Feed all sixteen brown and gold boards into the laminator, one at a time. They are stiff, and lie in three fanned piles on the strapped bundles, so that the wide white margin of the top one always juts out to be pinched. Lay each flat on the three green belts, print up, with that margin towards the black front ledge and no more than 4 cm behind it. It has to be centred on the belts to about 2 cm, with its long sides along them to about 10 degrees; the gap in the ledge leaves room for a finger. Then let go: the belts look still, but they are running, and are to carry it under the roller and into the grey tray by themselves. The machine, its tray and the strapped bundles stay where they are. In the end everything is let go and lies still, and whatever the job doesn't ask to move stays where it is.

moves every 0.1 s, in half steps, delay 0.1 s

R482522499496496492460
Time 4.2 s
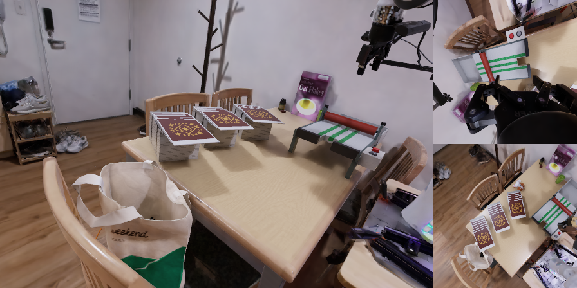C525 R645512474516597519418524449088e685437354

R466544496493494484460
R450562500489492475460
R442572505490492467460
R441572515494492462464
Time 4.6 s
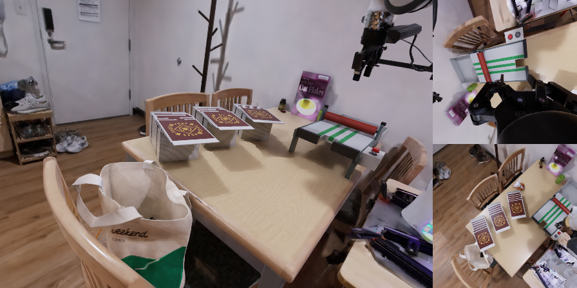C525 R639519472523596515422528444058e681435360

R441566525498492458473
R440560529502492458482
R440558529506492458492
R441556525510492458500
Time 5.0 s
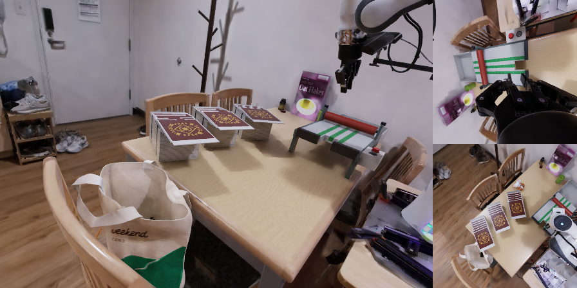C525 R629531474540590517432541440031e671433371

R441556523514490459500
R439554521522488459500
R439554521526486459500
R439552519532484462500
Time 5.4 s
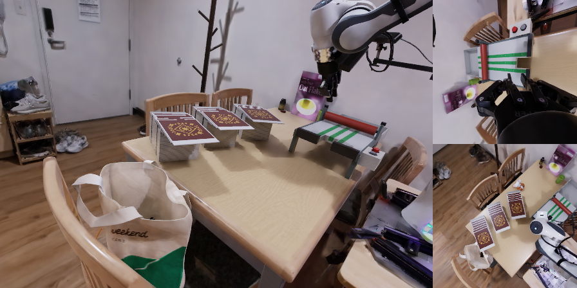C525 R620541476555579528446559440032e660434382

R439550519536482466500
R443544517538480470500
R445540515539478474500
R447536513541474476500
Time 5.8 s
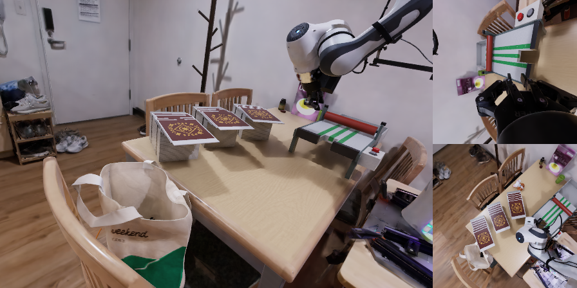C525 R611549478561563547463576446032e650437389

R449534512541472480500
R453532510541470482500
R458532506541468486500
R462530502541466488500
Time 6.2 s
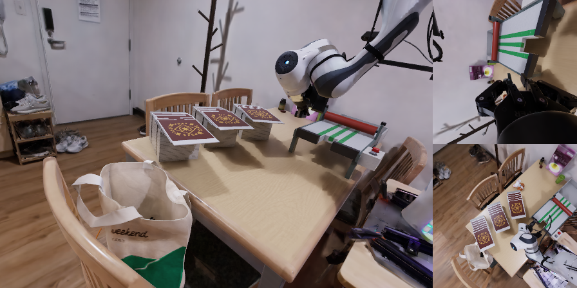C525 R603556479557547567478588457032e641441394

R464528500541464490500
R464524498538462492500
R464522498536460494500
R462520498534460494500
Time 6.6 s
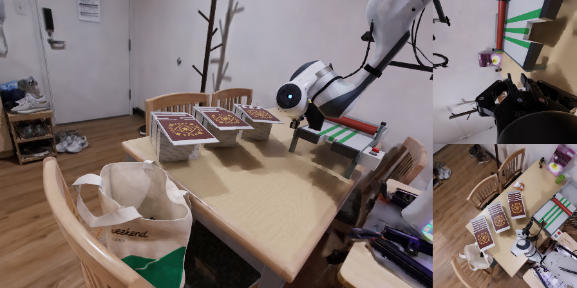C525 R597561479544531584489595471032e634445397

R462520498534458496500
R462520496532456498500
R462520496530454497500
R462520496526452499500
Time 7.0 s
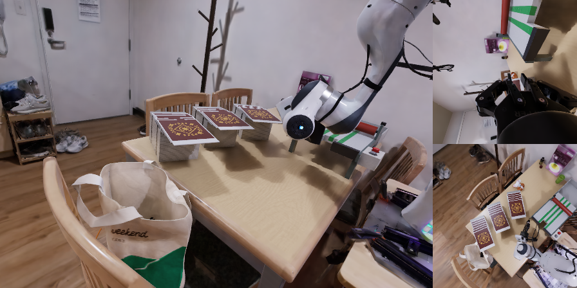C525 R590566479525517595496599484032e629449399

R462520498524452499500
R460520498522450499500
R456520498522450499500
R454522502518456501500
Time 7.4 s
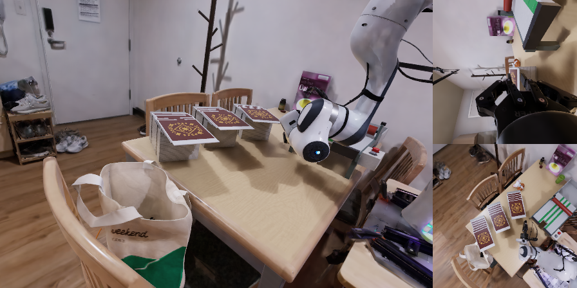C525 R584570479500507600500600493032e624453401

R454520504514462501500
R458518504510470500500
R464510504508476500500
R468506506506486502500
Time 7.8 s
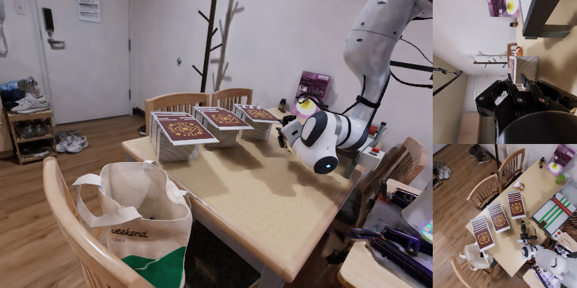C525 R578574480485503599502600497032e621456403

R472502509506492502500
R473500511506494502500
R473502513506496502500
R477502513504496502500
